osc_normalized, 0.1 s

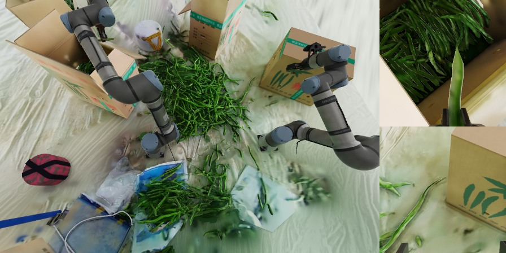R 382 -516 429, 49 -1 -87, -1 -100 1, 88. L 618 711 490, 9 32 -94, 89 40 22, 15. Camera -295 231 1208, 37 -5 -93, -6 -100 3

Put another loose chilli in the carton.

[0.000, 0.000, 0.000, 0.000, 0.000, 0.000, -1.00, -0.066, 0.106, 0.036, 0.007, -0.005, 0.054, 0.68]
